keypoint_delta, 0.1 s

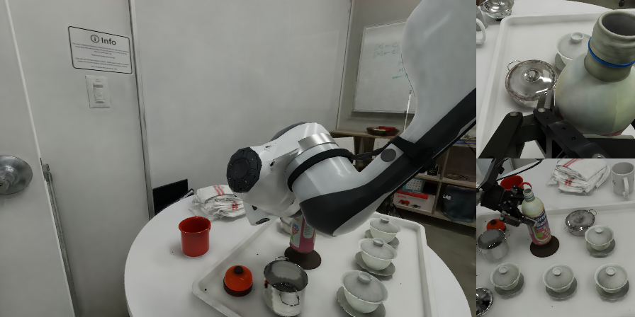R 188 289 555, 53 53 66, 78 2 -63, 67. Camera 435, 0 26 97, 100 -2 0

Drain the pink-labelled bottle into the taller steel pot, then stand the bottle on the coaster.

R501496499532501475471499525
